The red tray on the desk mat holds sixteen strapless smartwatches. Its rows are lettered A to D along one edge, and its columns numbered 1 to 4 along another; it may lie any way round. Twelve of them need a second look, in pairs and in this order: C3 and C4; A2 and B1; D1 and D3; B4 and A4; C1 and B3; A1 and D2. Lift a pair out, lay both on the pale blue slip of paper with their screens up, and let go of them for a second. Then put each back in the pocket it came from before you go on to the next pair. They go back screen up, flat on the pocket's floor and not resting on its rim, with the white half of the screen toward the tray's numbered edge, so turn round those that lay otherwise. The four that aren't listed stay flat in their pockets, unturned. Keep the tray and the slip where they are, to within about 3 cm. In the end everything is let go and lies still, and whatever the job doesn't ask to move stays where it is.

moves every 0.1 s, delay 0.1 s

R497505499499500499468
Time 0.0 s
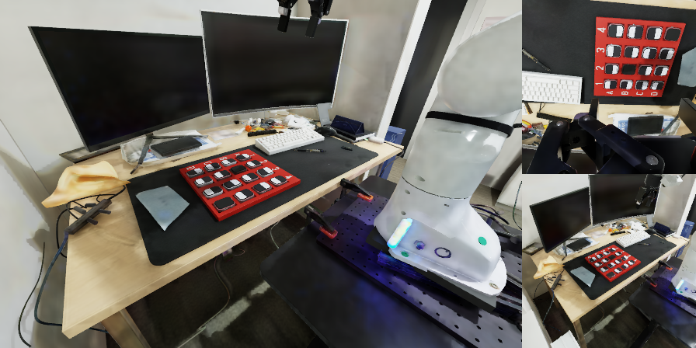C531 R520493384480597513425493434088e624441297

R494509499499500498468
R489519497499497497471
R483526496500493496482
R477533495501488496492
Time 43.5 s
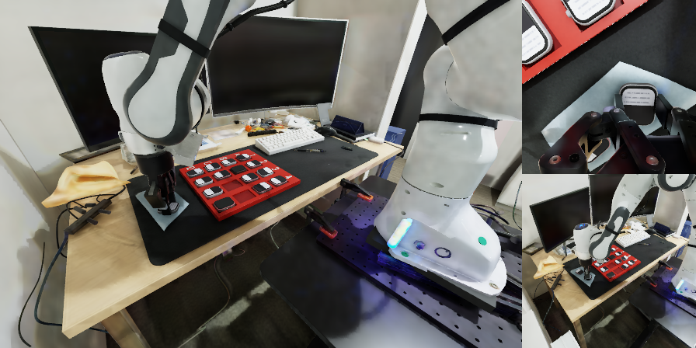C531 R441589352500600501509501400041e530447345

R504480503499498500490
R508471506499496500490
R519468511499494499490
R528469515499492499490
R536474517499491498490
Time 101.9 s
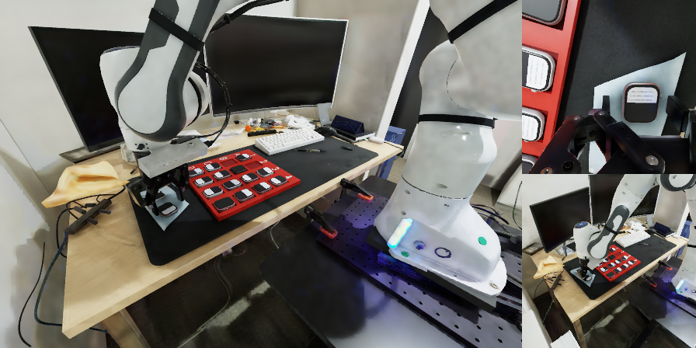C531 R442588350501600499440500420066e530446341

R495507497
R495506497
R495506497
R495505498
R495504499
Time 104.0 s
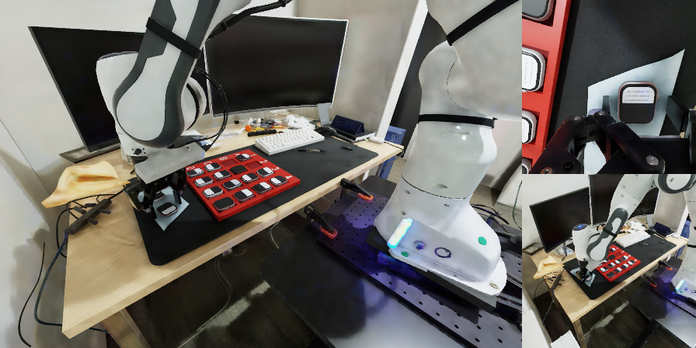C531 R441590350501600500440500420066e529448341

hold
hold
R500499500500499500462
R500499500500499500462
R500499500500499500465
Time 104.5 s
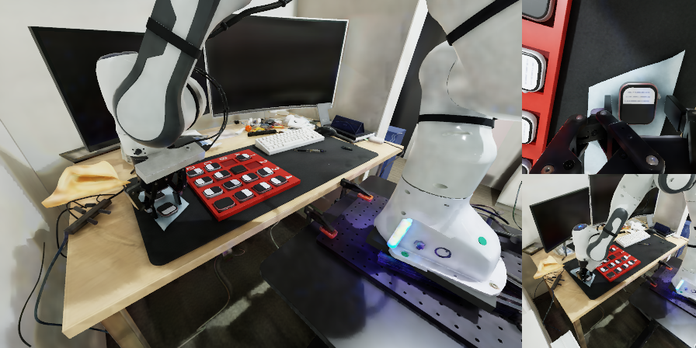C531 R441590350501600500440500420057e529448341

R500499500500500500476
R500499500500500500486
R500499500500500500487
R500499500500500500487
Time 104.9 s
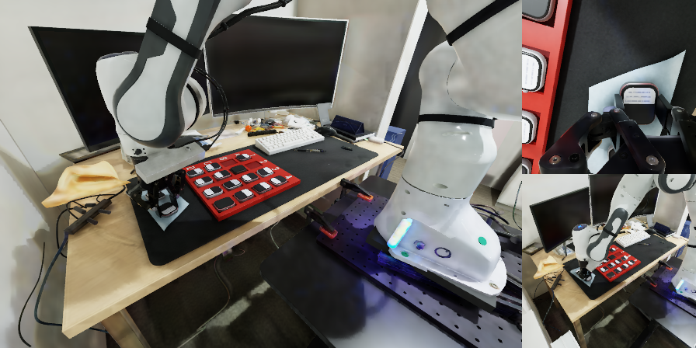C531 R441590350501600500440501420041e529447341

R500499500500500500487
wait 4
R500494500
R500488500
R504480504500497500490
R509474509500493501490
R518474519500488501490
R527477528500485500490
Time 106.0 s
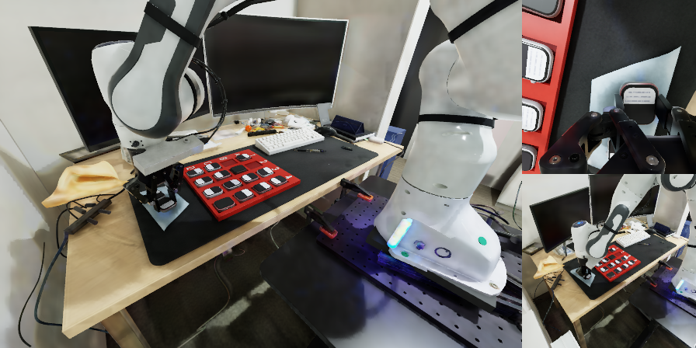C531 R440585351501600501442501418041e531445341

R535482533499483500490
R538486534499481500490
R539490533499481500490
R538492532499481501490
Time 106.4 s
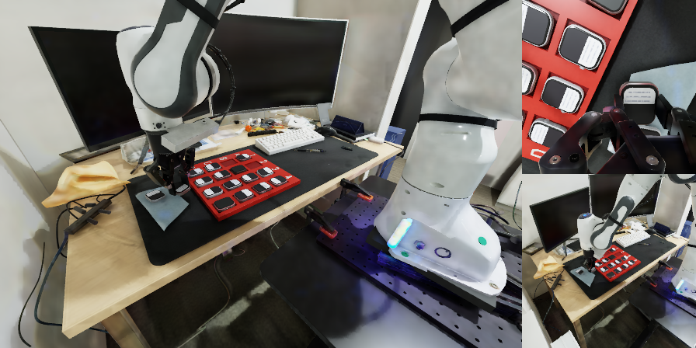C531 R448579362502600501455501411041e538440344

R536493531499480501490
R534494531499480502490
R533495531499480503490
R532496532500480503490
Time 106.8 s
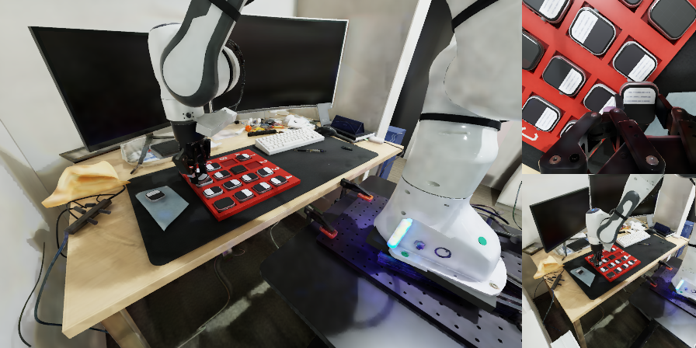C531 R459578372504600500472501404041e544437348

R531497532500480504490
R531498532500480504490
R530499532500481504490
R530499533500481504490
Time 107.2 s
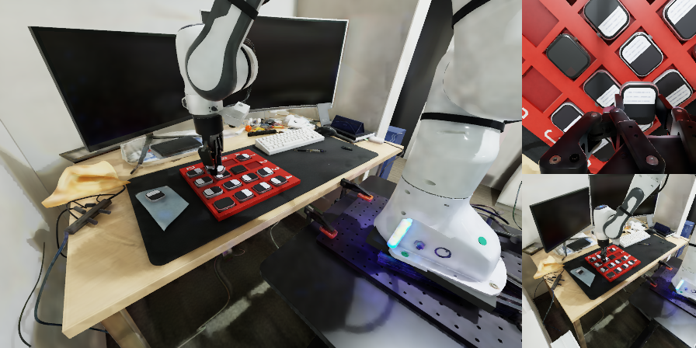C531 R468577381504600500488500401041e549434350

R529500533500481504490
R528500533500480504490
R528501533500480505490
R527502533500480505490
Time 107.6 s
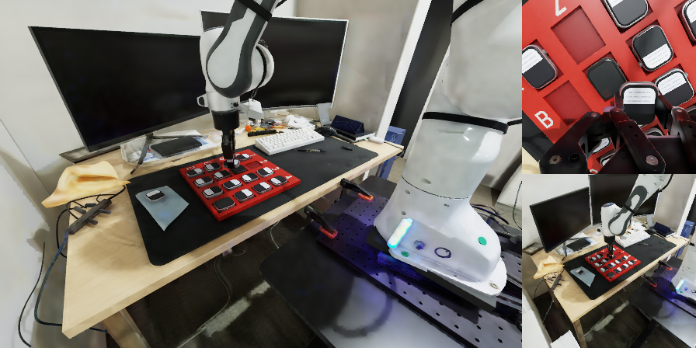C531 R479577393504600500508499400041e553433353

R527504533500481505490
R525505530500482504490
R517504521500487504490
R513505517500486504490
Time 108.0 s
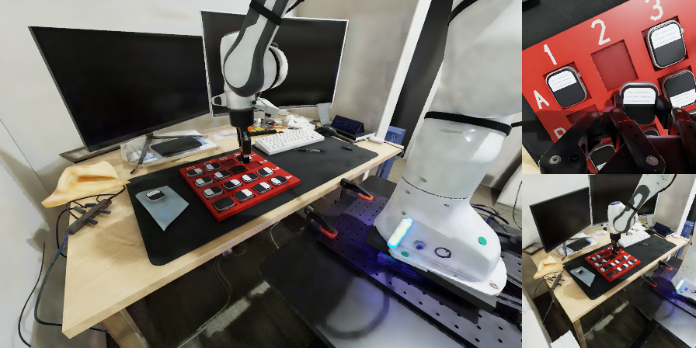C531 R489579404504600499525498403041e556432356

R509506514501486505490
R506505511501488505490
R505507510501487505490
R504508509500487504490
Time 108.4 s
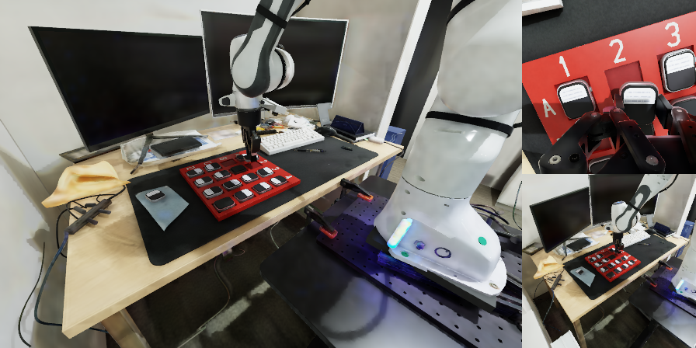C531 R494580408504600499537498407041e558432358

R502508507500488504490
R499510506500487504490
R497513504501486504490
R495513503501488504490
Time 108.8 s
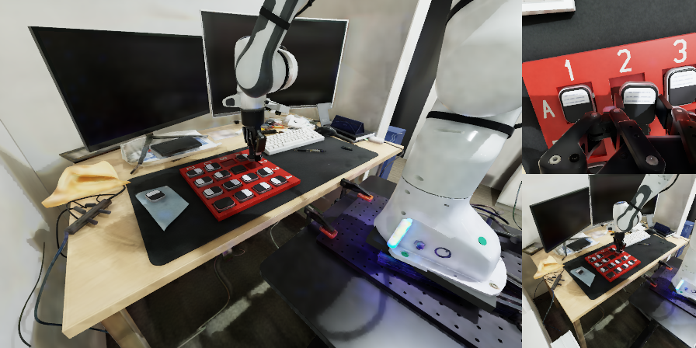C531 R496580410504600499548497412041e558433359

R495513502501488504490
R495513502501489504490
R495511503501490504490
R495510503501492504490
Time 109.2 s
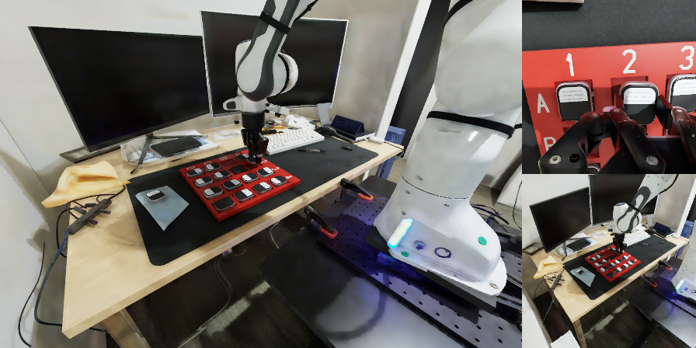C531 R496583410504600499556497418041e558433360

R494509503501495504490
R494508502501496504490
R494508502501497504490
R494507502501498504490
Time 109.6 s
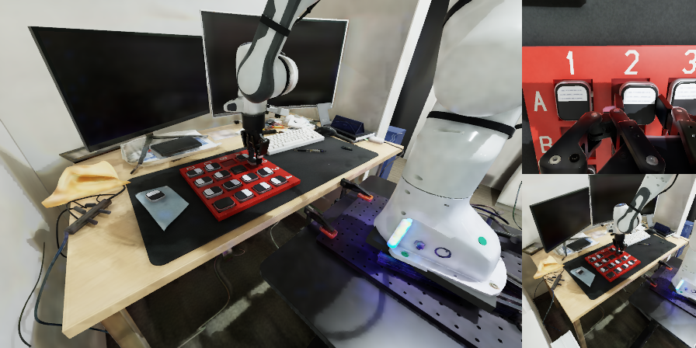C531 R496584410503600499560497420041e557434361

R494507503501498504490
R494506503501499504490
R494506503501499504490
R495505502501499503490
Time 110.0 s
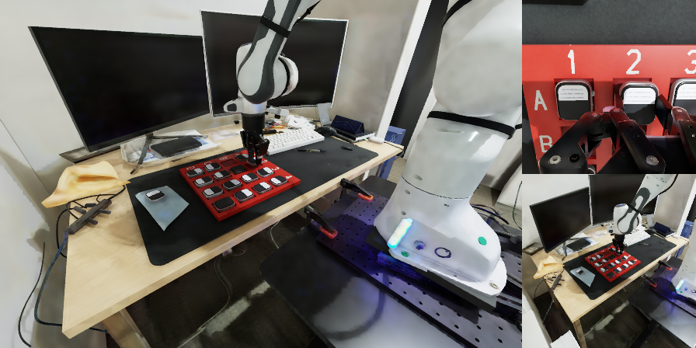C531 R496584410502600499560498420041e557434362

R497504501
R498502500
hold
hold
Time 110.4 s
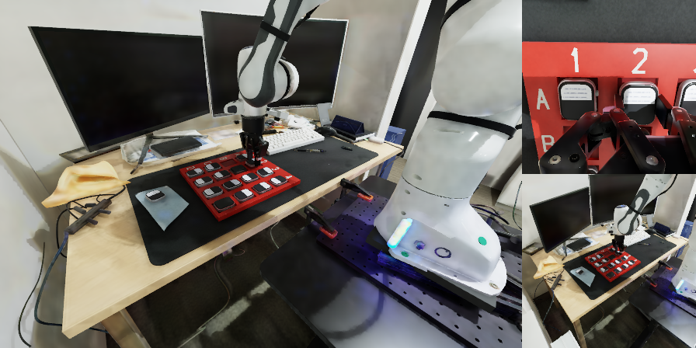C531 R495586411500600500561500421041e556435363

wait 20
R502501500
R502501500
R502502500
R501503501
R500503502
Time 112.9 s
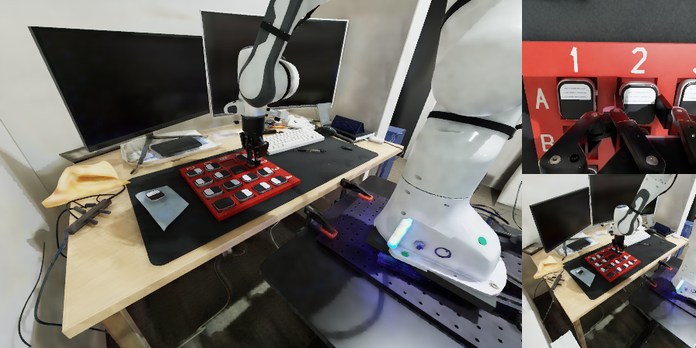C531 R495586410500600500561500421041e557435363

R499503502
R499504503
R499504503
R499504503
R499505502
R499505502
R499505502
R499505501
R498504501
R497503501
R497502502
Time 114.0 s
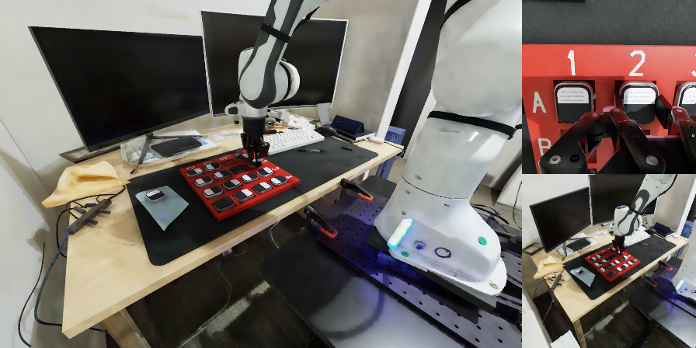C531 R496587410501600500561499421041e556435363

R497501502
R498500502
R498500501
hold
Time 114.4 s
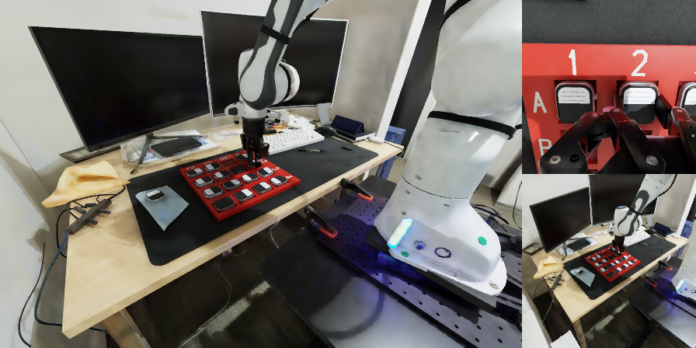C531 R495587411500600500561500421041e556436364

hold
hold
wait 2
R500500500500500500516
R500500500500500500516
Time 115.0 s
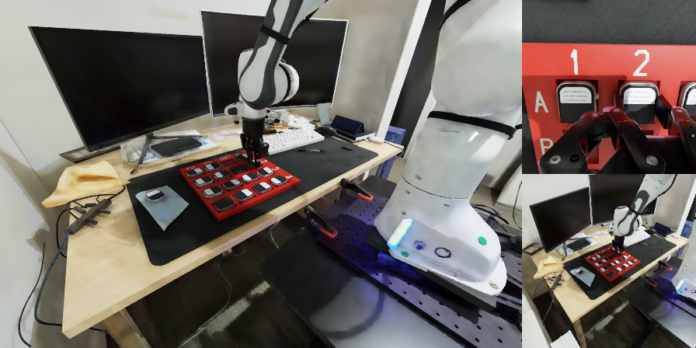C531 R495587411500600500561500421041e556436364

R500500500500500500516
R500500500500500500507
hold
hold
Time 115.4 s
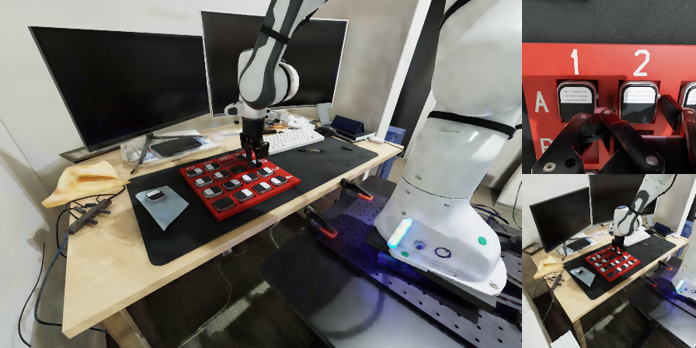C531 R495587411500600500561500421056e556436364

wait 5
R500494500
R500489500
R493482494500503500500
R487477488500506500500
R479475479500511499510
R474476472499514499510
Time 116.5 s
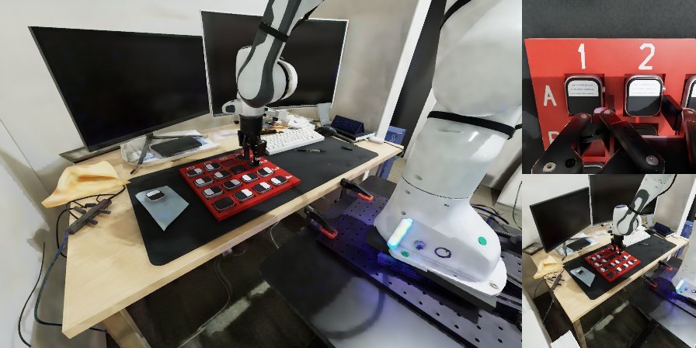C531 R492585411499600501559502419057e556435362

R471480468498516498507
R470483468498517498500
R470487469498518498500
R469489470498518498500
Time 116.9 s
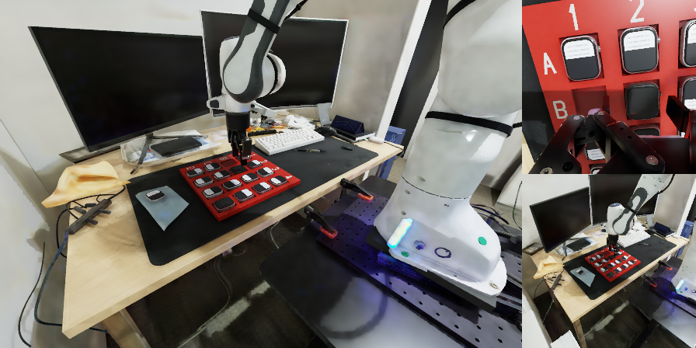C531 R482580403498600502547502412066e554434358

R469492470498518498500
R468494471498518498500
R467497471498518498500
R467499472498518497500
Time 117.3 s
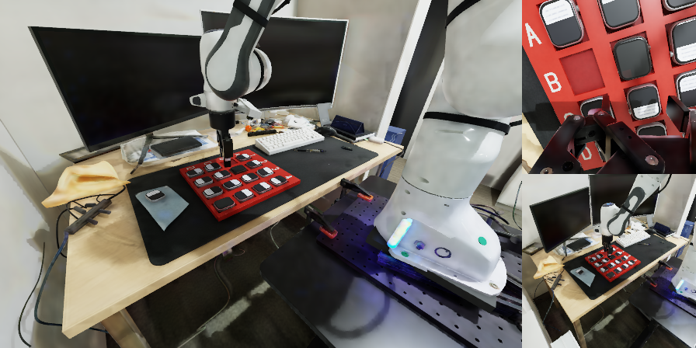C531 R471578395498600502532503405066e551435356

R467500473498518497500
R467501473498519497500
R467502474498518497500
R467502475499518497500
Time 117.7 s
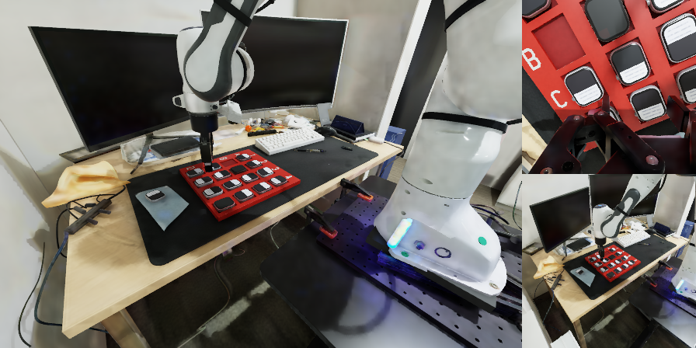C531 R460577387498600501515502401066e546437354

R466503475499518497500
R466503475499518497500
R466504475499518497500
R466504475499518497500
